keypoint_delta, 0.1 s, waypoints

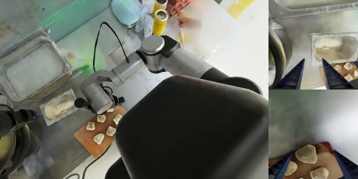R -129 771 67, 0 100 0, 94 0 34, 103. L -439 634 10, 3 97 22, 85 -14 51, 45. Camera 784, 0 98 21, 100 0 0

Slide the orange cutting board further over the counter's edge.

R497500495496500497504500502 L500500500497501498504499503
